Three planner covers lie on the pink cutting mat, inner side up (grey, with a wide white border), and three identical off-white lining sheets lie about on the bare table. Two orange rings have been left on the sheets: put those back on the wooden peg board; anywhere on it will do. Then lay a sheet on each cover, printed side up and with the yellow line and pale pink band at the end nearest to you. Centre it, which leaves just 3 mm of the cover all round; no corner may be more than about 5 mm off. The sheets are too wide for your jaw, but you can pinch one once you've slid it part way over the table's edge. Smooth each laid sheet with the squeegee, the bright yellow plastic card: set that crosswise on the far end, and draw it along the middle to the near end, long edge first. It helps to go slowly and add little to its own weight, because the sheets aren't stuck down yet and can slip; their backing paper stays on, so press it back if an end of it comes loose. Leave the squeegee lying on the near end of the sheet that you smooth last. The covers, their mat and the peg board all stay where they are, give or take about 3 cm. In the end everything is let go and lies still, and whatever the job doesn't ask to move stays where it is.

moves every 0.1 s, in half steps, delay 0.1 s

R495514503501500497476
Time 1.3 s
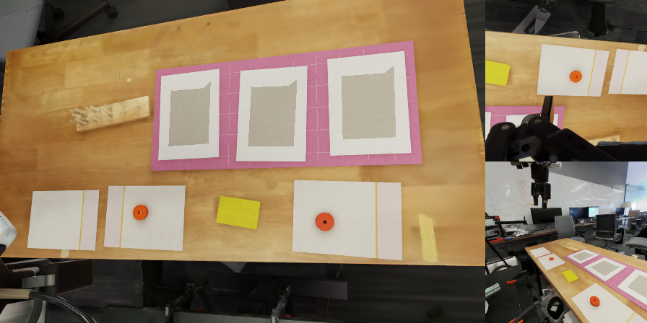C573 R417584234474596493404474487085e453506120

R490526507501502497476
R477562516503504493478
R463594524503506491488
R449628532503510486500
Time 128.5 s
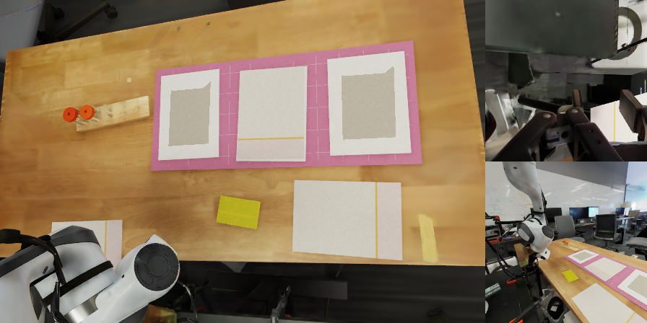C573 R379672205434569471428430497037e447518196

R507516464
R509528484
R504528492
R501526497
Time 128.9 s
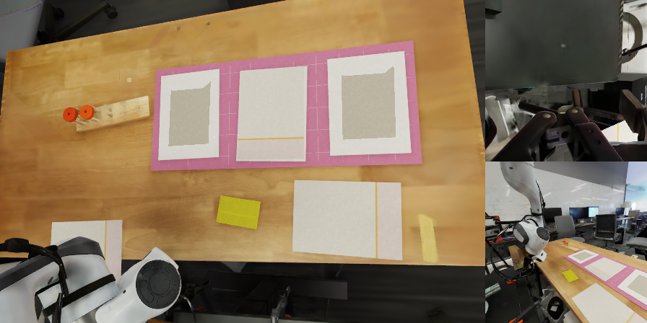C573 R380674201435570471428431497037e447518197

R498518501
R498512504
R499506503
hold
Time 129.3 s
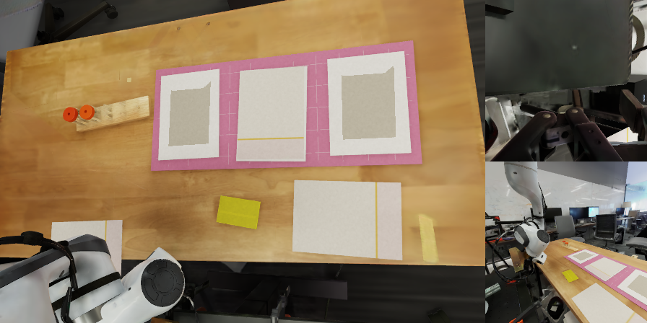C573 R380676201434569470428430497037e447520200

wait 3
R502494499
R502488496
R508474490500498500500
R512460485
R514452464500496500500
R517446446500494500500
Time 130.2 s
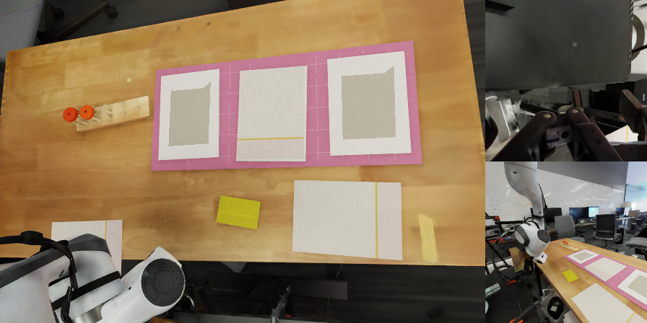C573 R380675201434569471428430496037e447519199

R514454423499492498500
R500500500500500500500
R500500500
hold
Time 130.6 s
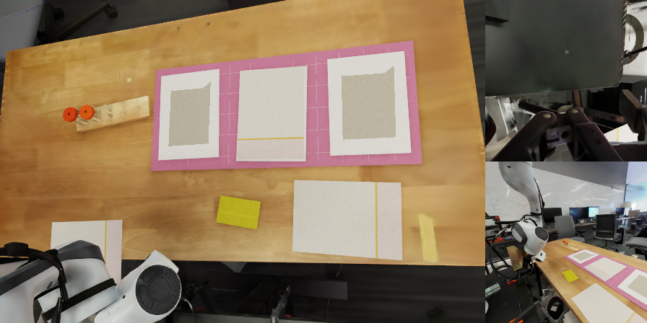C573 R380673200435570471428431494037e446517196

hold
hold
hold
hold
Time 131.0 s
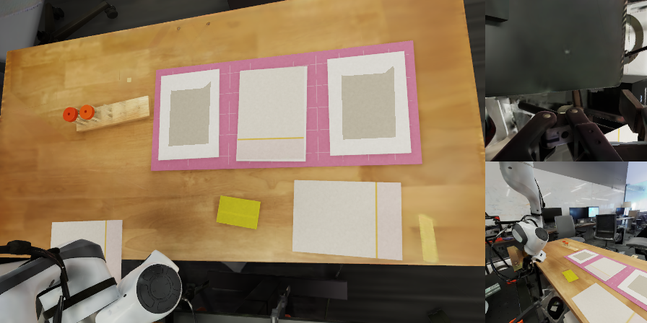C573 R380673200434570471428430495037e446518196

hold
hold
hold
hold
hold
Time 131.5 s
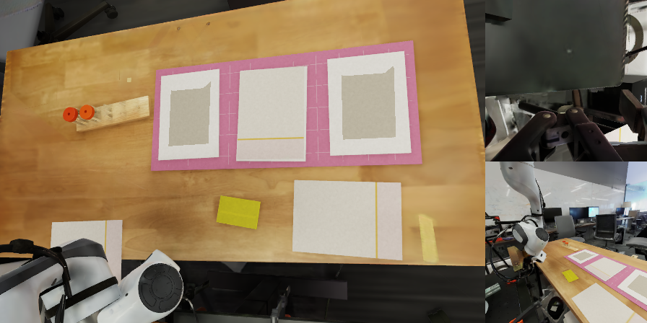C573 R380674201434570471428430495037e447518197

hold
hold
R499496506
R498494511
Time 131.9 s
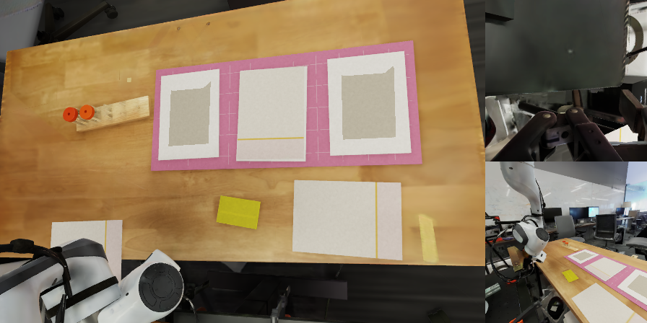C573 R381674201435570471428430494037e447518197

R497492528
R497490545
R494494559
R493496565496504501500
